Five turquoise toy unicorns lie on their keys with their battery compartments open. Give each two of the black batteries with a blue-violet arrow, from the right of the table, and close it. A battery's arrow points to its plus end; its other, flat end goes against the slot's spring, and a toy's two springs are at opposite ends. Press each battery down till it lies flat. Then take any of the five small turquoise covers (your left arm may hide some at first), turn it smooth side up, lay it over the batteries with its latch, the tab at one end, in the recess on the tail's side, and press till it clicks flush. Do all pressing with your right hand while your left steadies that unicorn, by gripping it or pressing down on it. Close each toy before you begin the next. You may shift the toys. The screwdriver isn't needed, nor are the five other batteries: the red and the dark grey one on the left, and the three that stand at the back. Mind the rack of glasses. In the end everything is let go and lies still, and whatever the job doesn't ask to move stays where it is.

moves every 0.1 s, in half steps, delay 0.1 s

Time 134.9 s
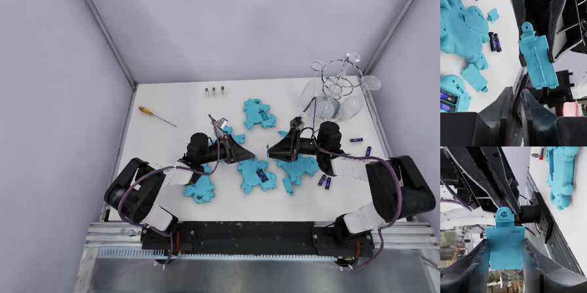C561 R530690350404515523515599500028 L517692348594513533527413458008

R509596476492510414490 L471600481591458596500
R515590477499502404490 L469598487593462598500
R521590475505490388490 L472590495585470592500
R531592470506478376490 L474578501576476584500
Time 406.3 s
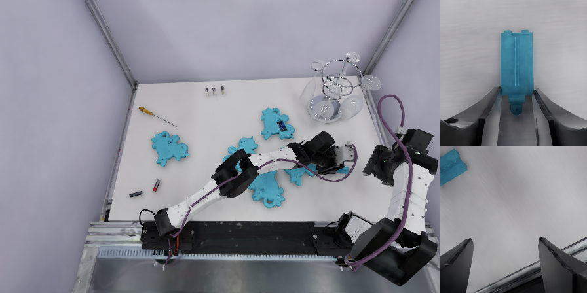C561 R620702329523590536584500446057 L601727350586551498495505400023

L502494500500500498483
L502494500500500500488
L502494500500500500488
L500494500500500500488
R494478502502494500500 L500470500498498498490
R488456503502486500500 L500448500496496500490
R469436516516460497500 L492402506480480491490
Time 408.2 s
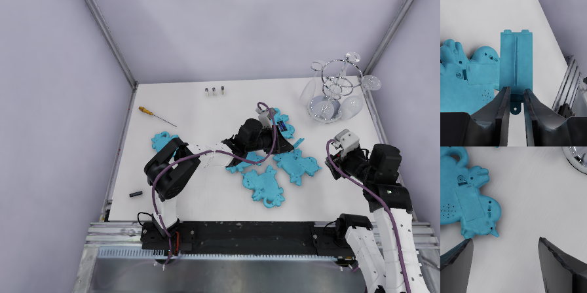C561 R582688345464547580579470553057 L549695361589527536542420457013

R381426556603408467500 L348438539428456425490
R382428550605412471500 L363452533439464433490
R382430544607414471500 L377462528449468440490
R390436535605420475500 L436472505466480458490
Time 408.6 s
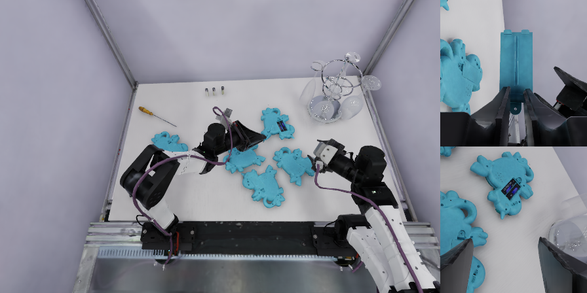C561 R566685352435525572547439564057 L525689368583515553521402496013

R395438529605424479500 L483484487479490471490
R399438521605428485500 L509490482489498483490
R401442515605430487500 L509496488494498490490
R400452511602432491500 L502502496496496494490
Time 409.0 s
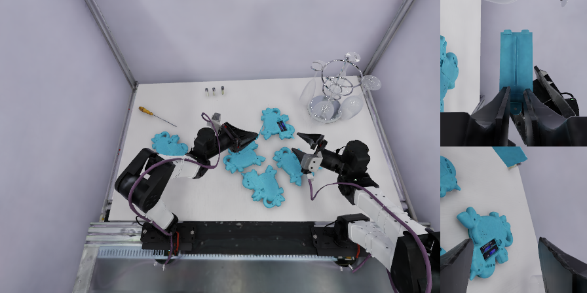C561 R551686358415511551519416551057 L520687367582510556507401507012

R402458507600432493500 L498504502496496496490
R416468512584444498500 L498506500
R429472521570454501500 L498506500
R453464514554470503500 L498508500
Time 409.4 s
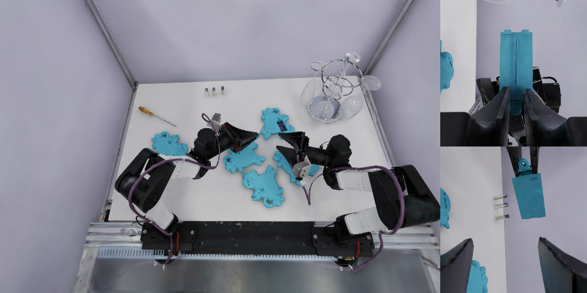C561 R539691361404504526504404529057 L520686367582509557505400508012

R470462505540480504500 L500508500
R482460497530488503500 L502506500
R486466499522492503500 L502506500
R488476501516494501500 L502508500
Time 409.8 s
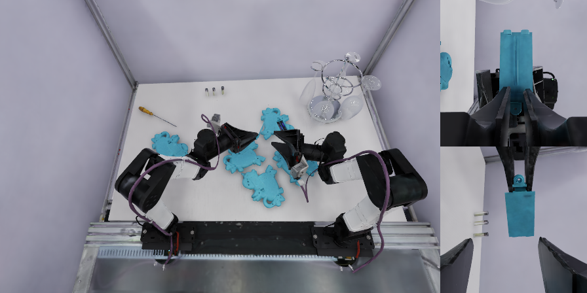C561 R535689362402500518503401515057 L520686367581508558504400508012

R488478503514496501500 L500508500
R490484502510496502500 L500508500
R494490502 L500508500
L500506500
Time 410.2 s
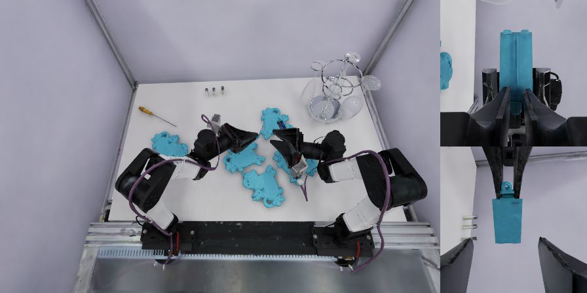C561 R534686362401498516503400508057 L520686367581509558504400509012

hold
R500506502
R500506502
R500504502
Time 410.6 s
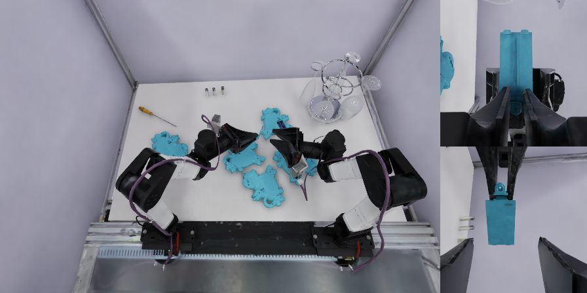C561 R534685363401498516503400507057 L520687367581509558505401509012

hold
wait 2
R479504513
R455508524496498500500
R447508529
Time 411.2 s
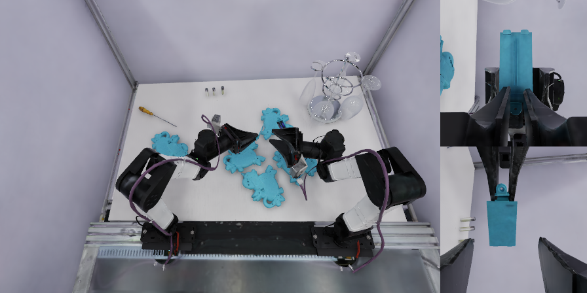C561 R532686363401498514503400508057 L520687367581509558505401509012

R457508530
R477506525496510500500
R487508523496510500500
R495508518494510498500
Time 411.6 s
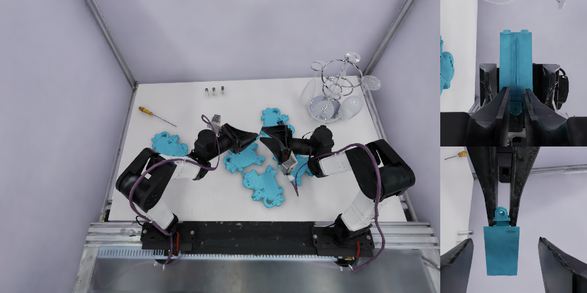C561 R525686365401497511504400507057 L520687367581509558505401509012

R499506516496508498500
R503504514496508500500
R502504510496506500500
R504504510496506500500
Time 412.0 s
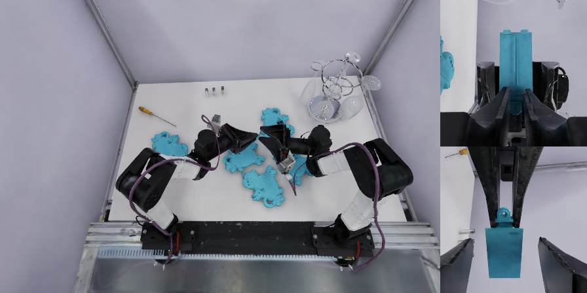C561 R524686366401498512503400508057 L520687367581509558505401509012

R504504508498506500500
R502502508498506500500
R502502506
hold
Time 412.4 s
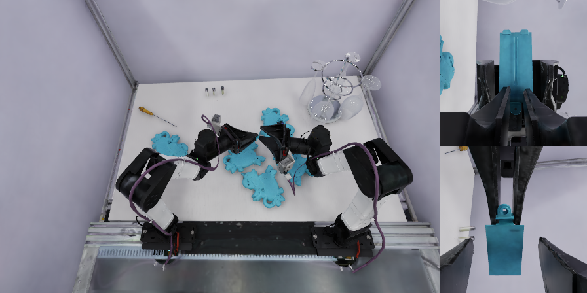C561 R524687367401498514504400508057 L520687367581509558505401509012

hold
hold
hold
R500502496
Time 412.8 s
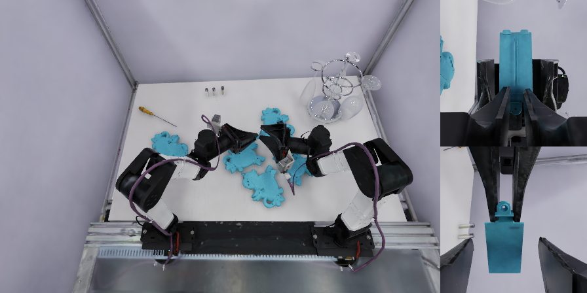C561 R524687368401498515504400509057 L520687367581509558505401509013

R500502498
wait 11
R500502498498498500460
R500502498498498500460
R500502498498498500460
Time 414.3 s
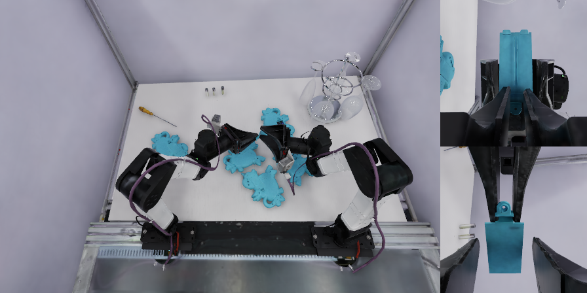C561 R524687368401498515504400509037 L520687367581509558505401509013

R500500498500498500473
R500500498500500500473
R500500498500500500473
hold
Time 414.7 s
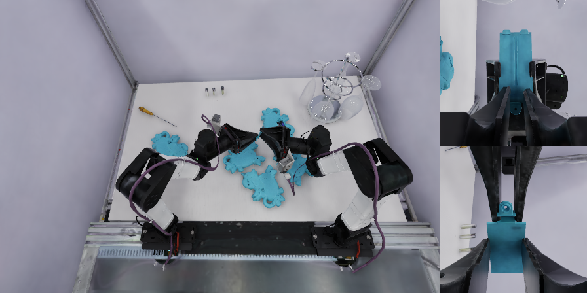C561 R524687368401498515504401509028 L520687367581509558505400509013

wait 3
L500500500500500500516
L500500500500500500516
L500500500500500500515
hold
hold
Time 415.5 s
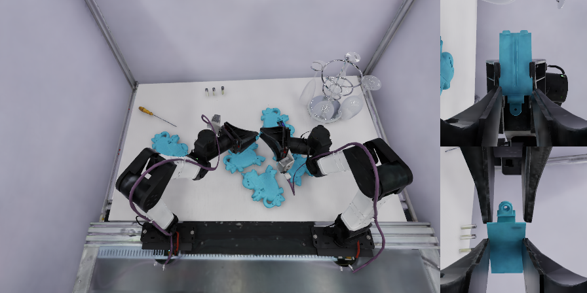C561 R524687368401498515504401510028 L520687367581509558505400509027

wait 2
R520510499480506497490
R540522500460514496490
R541538520424532492490
R532548544397548491490
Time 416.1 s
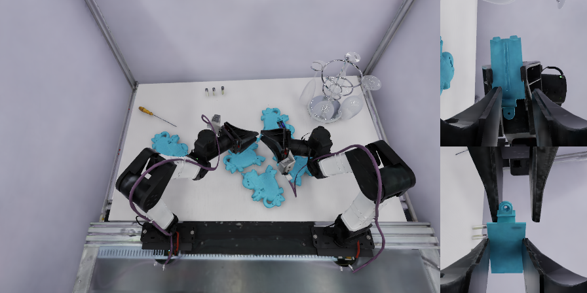C561 R526689366401501516503402519028 L520687367581509558505401509028

R525558565381560488490 L485506513508500508500
R524562575375566486490 L471510525517500517500
R534554576377570486490 L482524545538500536500
R549546568379574486490 L495534566555498553500
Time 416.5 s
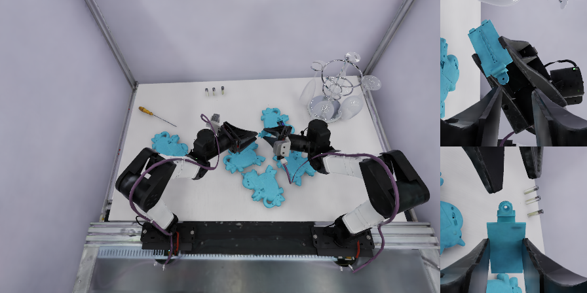C561 R528695374408518534508423563028 L518688368580510559509401505028

R563540559385578486490 L528538575571502567481
R571536551389578483490 L546540580580504574481
R576538548393582481490 L554542577582504580487
R584544546395584479490 L562542573582504582500
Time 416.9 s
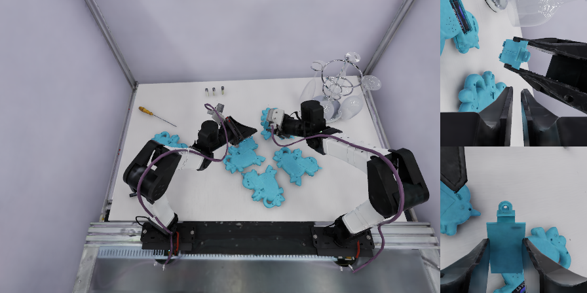C561 R534696384423543547531461587028 L521694379578515561536410475008

R588548542401588477490 L564542571582506584500
R592544538407590475490 L560542573584506584500
R590544536414592470490 L556548571582506582500
R588544534420592468490 L553550569580506580500
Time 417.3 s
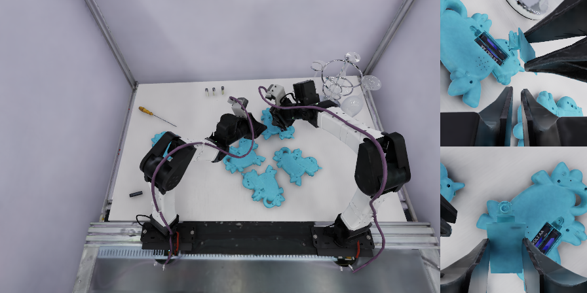C561 R542701393446571546561495579028 L532701387575520563562445444008

R579552528430590463490 L545546556570506571500
R573558522436588461490 L538542546561506561500
R555556521452574466490 L524538531542504542500
R541548526467562472490 L515536521527504527500
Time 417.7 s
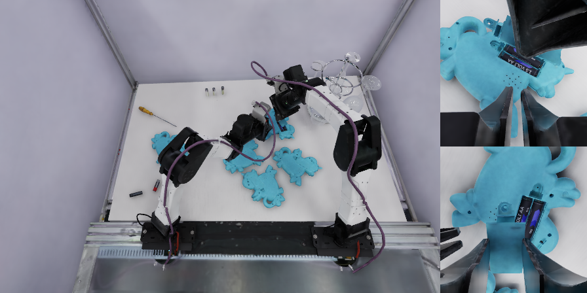C561 R549709401474590535587506548028 L539711393572524565569488429008

R531544513479540479490 L509520516515500513500
R522540505487524485490 L509498516512500503500
R518524497493512488490 L511480515510498498500
R512510501500506492490 L513474513510498496500
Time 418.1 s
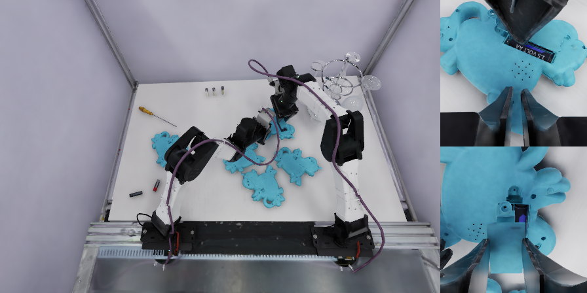C561 R552717403488595528595504530028 L539718394570529565568500427008

R510504504500504494490 L513474513508498494500
R510504502500502494490 L515474513508500494500
R510504502500502494490 L515476511506500494500
R510504502500500494490 L510484508504500494500
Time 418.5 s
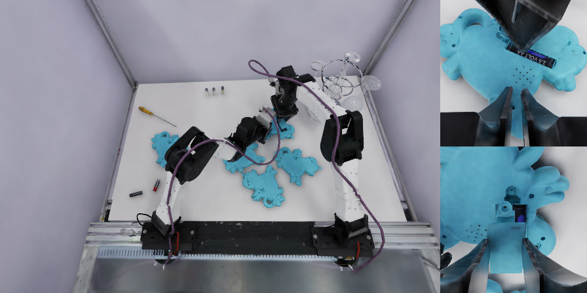C561 R552717403489596527596503528028 L540716395570526566569501427008

R508504502 L504494502
R506504502
R504502502 L498506500
L498504498
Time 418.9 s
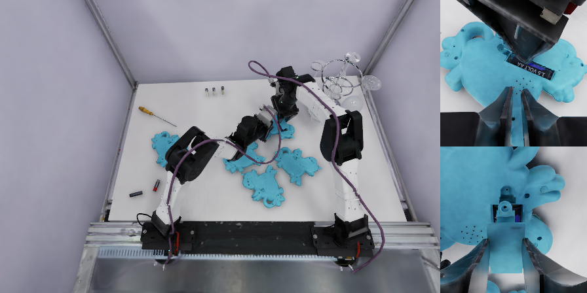C561 R553718403491596527596501527028 L541714396571524567569501427008

R500494504 L498504498
R498490506
R498490506
R498492504
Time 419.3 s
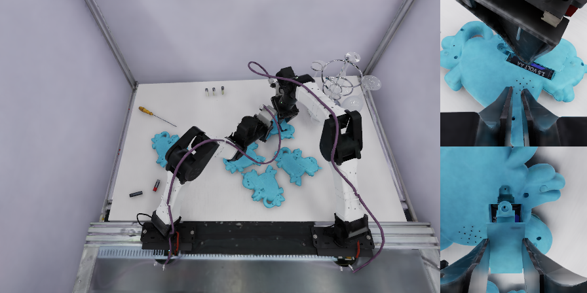C561 R553719403492596526596501527028 L541714396571524567569501427008

R500496502
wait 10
R498502502 L498516500498500504500
R498508504498502500490 L498532502496500506500
R500516502 L498540502494500506500
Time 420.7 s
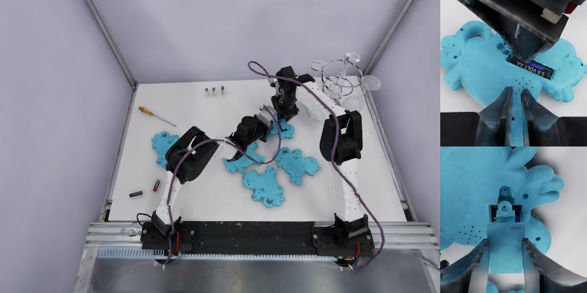C561 R553718403492596527596500528028 L541714396571524567569500427008

R500522500496502498490 L498546500492500508500
R500532498494502498490 L494552494490500510500
R500538496492502496490 L489556489487500515500
R502546496490502496490 L481570481483500519500
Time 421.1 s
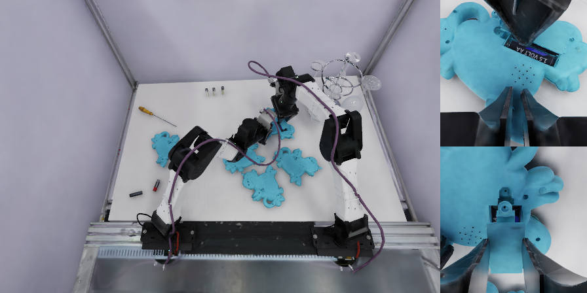C561 R553719403492596527596500528028 L541720395570528566569500427008

R502550494490502496490 L475586475477500523500
R502546494490502496490 L477584475477500523500
R502542494492502496490 L477584475477500521500
R502536494492502496490 L477584475477500521500
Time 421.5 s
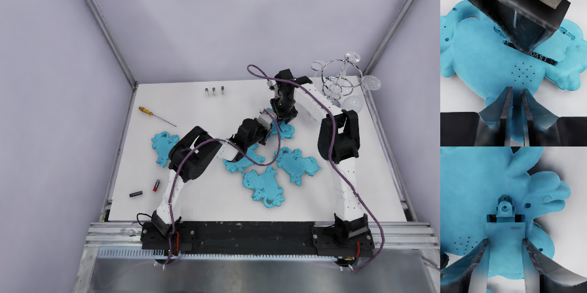C561 R553723403493597524596500528028 L541721395570528566569500427008

R502534492492502496490 L477584475479500521500
R504530490492502496490 L477584475479500523500
R504530490492502496490 L477584475479500523500
R504530490492502496490 L477582477479500521500
R504530490492502496490 L477580477479500521500
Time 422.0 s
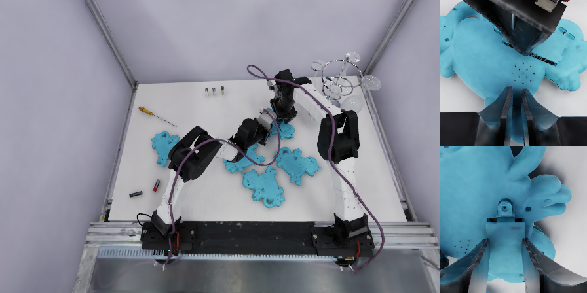C561 R553723403493597524596500528028 L541721395570528566569500427008

R504530490492502496490 L477578477479500521500
R504528490492502496490 L477578477479500521500
R502514496496502498514 L477578477479500521500
R500500500500502500510 L477578477479500521500
R500482504504502502509 L479578475479500521500
R498460508508502504500 L479578475479500521500
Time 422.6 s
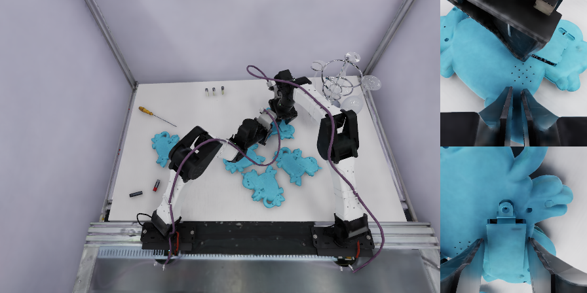C561 R553724403493597524596500528038 L541721395570528566569500427008

R498450510510502504500 L477578475479500521500
R497442514512502503500 L477578477479500521500
R497442514512502503500 L477578477479500521500
R499448512510502504500 L477578477479500521500
R498454506508502504500 L477578477479500521500
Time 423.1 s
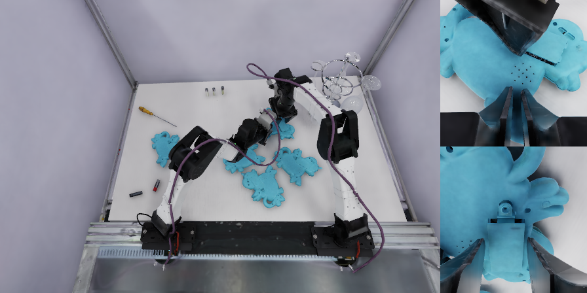C561 R553722404492596526596500528037 L541721395570528566569500427008

R500458504506502502500 L477578477479500521500
R500460504506504502500 L477578475479500521500
R500462504506502502473 L477578475479500521500
R500472504506502502473 L477578475479500521500
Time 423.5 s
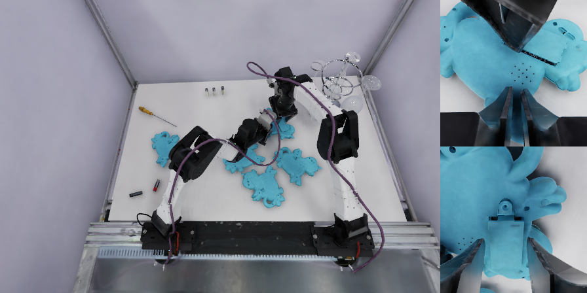C561 R553720405492596526596500528034 L541721395570528566569500427008

R502488500502502502480 L477578477479500521500
R502500498500502500500 L477578477479500521500
R502510498498502500500 L477578475479500521500
R502520496496502498500 L479578475479502521500
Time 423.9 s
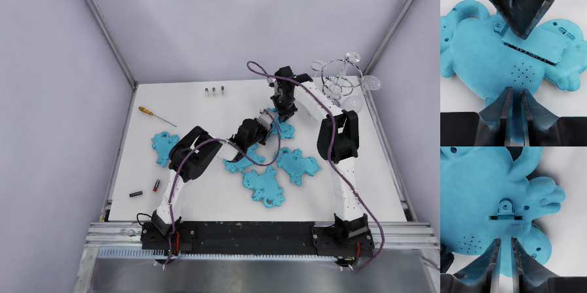C561 R553720405492596526596500528010 L541721395570528566569500427008

R504534494492502498500 L479578475479500521500
R504548490490502496500 L479578475479500521500
R509574476480502493500 L479578475479500521500
R512600461472502491500 L477578477479500521500
R517616447465502490500 L477578477479500521500
R521632433459502486500 L477578477479500521500
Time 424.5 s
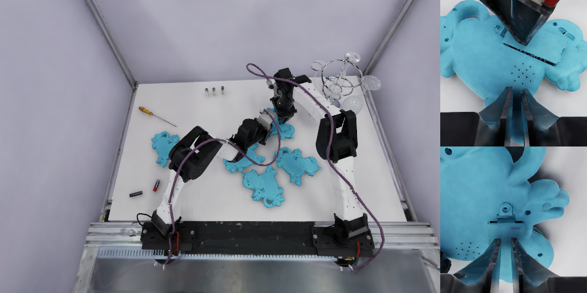C561 R553723404493597524596500528010 L541721395570528566569500427008

R528656415449502484500 L477578477479500521500
R533678398441502481500 L477578477479500521500
R531670398443502483500 L477578475479500521500
R531668400445502483500 L477578475479500521500
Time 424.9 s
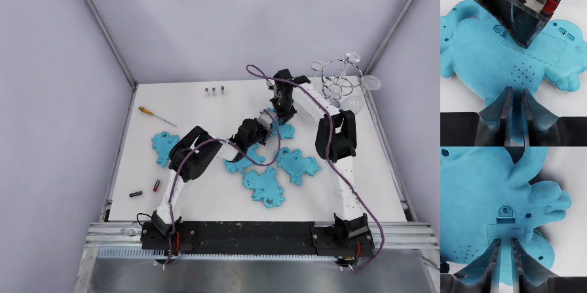C561 R553724404493597523596500528010 L541721395570528566569500427008

R524640421455502486500 L477578475479500521500
R519614441465502490500 L477578477479500521500
R519614439463502490500 L477578477479500521500
R521618437463502488500 L477578477479500521500
R521618437463502488500 L477578475479500521500
R521618437463502488500 L477578475479500521500
R521618437463502488500 L477578475479500521500
R521618437463502488500 L477578477479500521500
R521618437463502488500 L477578475479500521500
R521618437463502488500 L477578475479500521500
R516578451472502491500 L485548483485500515500
R510538467482502495500 L490518490490500510500
R505500484492502498500 L498488498496500504500
R500460500502502502500 L502462504502500500500
R498438500506502502500 L496446498496500504500
R496420502508504504500 L490430494492498508500
R490404490520504507500 L467404480490494510500
R483386479531504511500 L451374470492492508500
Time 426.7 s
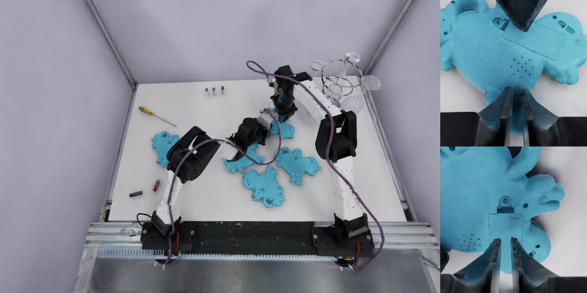C561 R553719404493597524596500528010 L539721393568535564569500427008

R475378449541504512540 L420350454494488506540
R463376438549504516540 L395350435494486506540
R462388412553502515540 L374372418492484508540
R463398398555500517539 L362394413489482511540
